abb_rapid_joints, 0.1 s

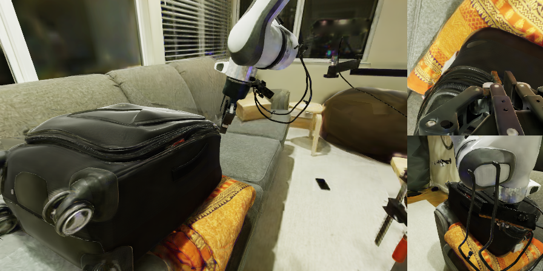R joints -25 33 9 -116 14 160 -55, 627 -166 325, 24 10 -97, -40 92 -1, 12. Camera 379 419 587, 44 -80 -41, -88 -48 -2
MoveAbsJ [-24.8,32.9,8.9,-116.2,14.0,160.4,-54.8], vmax, fine, tool0;
g_MoveTo 11.6;

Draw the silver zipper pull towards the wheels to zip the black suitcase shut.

MoveAbsJ [-21.8,31.0,7.6,-117.9,13.4,160.3,-50.6], vmax, fine, tool0;
g_MoveTo 0.4;
